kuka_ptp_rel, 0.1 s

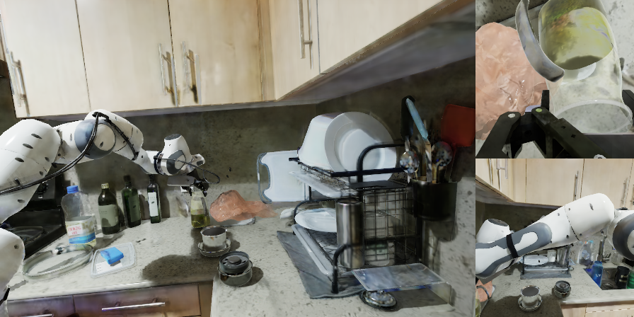R joints 32 43 -8 -77 10 148 -6, 774 373 164, 44 22 -87, -42 91 1, 74. Camera 80 -650 467, 69 72 -11, 71 -70 -7

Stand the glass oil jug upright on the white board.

PTP_REL {A1 -0.08, A2 0.01, A3 0.12, A4 0.00, A5 -0.13, A6 0.02, A7 0.08}
GRIP(34.2)
